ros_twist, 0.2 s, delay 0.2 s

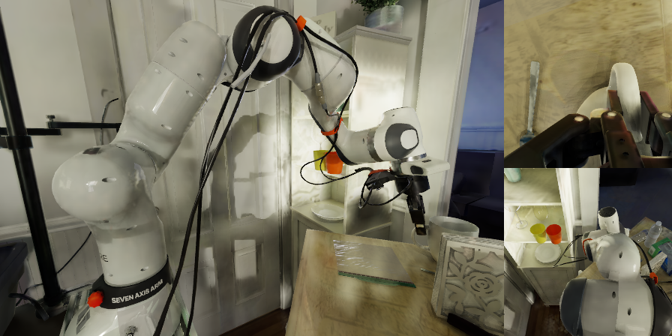R 690 -245 150, 9 -23 -97, 94 34 1, 19. Camera 4 -437 452, 52 83 -20, 84 -54 -3

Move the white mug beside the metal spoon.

twist: {linear: {x: 0.000, y: -0.002, z: -0.007}, angular: {x: 0.01, y: -0.01, z: 0.02}}
gripper: {position: 0.005}
